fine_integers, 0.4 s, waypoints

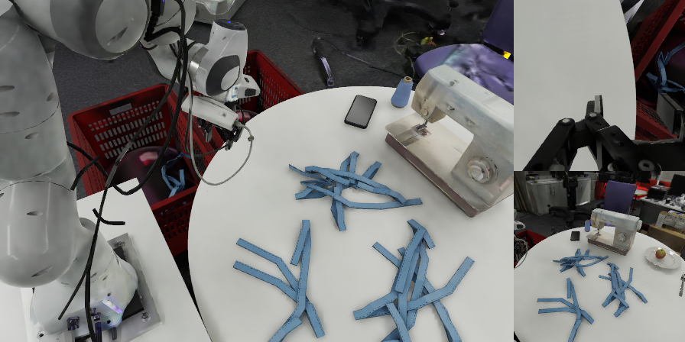R 393 233 119, -18 0 -98, -58 81 10, 58. Camera 144 -432 843, 31 55 -77, 87 -49 0
39278,23270,11927,9192,-28266,-799,5774

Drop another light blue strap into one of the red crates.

44044,6425,11958,11865,-28306,-565,5835
